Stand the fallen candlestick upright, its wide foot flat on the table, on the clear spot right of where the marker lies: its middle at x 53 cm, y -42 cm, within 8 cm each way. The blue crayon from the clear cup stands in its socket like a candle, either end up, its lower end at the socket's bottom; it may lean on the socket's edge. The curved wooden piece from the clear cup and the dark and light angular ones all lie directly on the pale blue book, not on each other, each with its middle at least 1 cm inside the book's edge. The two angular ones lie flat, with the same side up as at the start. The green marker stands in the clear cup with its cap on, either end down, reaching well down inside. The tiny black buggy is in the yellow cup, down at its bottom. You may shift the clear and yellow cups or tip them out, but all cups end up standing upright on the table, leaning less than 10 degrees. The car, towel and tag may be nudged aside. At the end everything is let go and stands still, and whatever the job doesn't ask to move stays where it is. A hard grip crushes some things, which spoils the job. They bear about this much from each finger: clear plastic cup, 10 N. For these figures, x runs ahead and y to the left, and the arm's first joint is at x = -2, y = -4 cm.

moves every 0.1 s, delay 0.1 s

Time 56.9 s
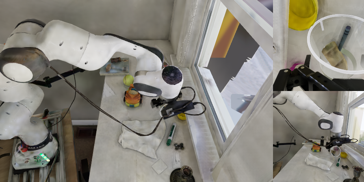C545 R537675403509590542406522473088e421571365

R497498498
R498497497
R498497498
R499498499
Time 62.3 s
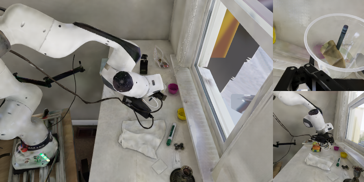C545 R526660408547566559423497564075e395561371

R493504492514503484500
R493503495511502487500
R494502496507502492500
R495502497503502496500
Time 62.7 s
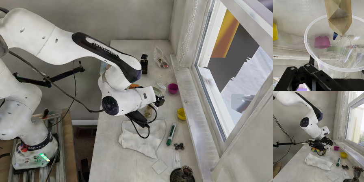C545 R526660406556550566424499565075e395561370

R494503497
R494503498
R498502501
R501500505501502499500
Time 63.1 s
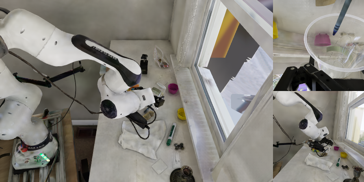C545 R526660406557548567424499565075e395561370

R507496511501502498500
R513493515502501498500
R518491518
R523491520502502498500
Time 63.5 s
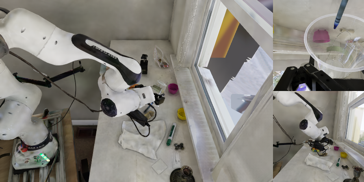C545 R528658410557545568424500565075e396562370

R522494518
R520498514
R515502507
R511504502498503501500
